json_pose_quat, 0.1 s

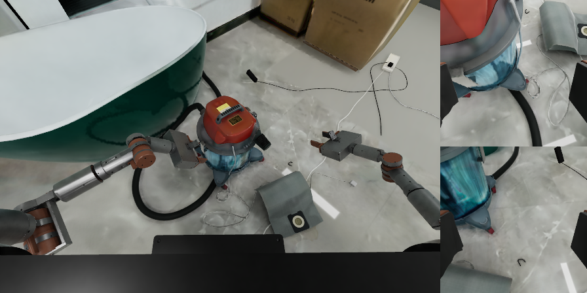R 661 -462 391, 66 48 -58, 59 -81 1, 72. L 566 77 440, 27 -61 -75, -91 -41 1, 72. Base. Camera 155 1 1197, 50 -1 -86, -1 -100 1
{"right": {"position": [0.661, -0.462, 0.391], "rotation": [0.141, -0.843, -0.277, -0.438], "gripper": 0.072}, "left": {"position": [0.566, 0.077, 0.440], "rotation": [0.196, 0.785, -0.507, 0.297], "gripper": 0.072}, "base": [0.000, 0.000, 0.000]}

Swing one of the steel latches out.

{"right": {"rotation": [0.141, -0.843, -0.278, -0.438]}, "left": {"position": [0.565, 0.077, 0.440], "rotation": [0.196, 0.785, -0.507, 0.296]}, "base": [0.009, 0.004, 0.014]}
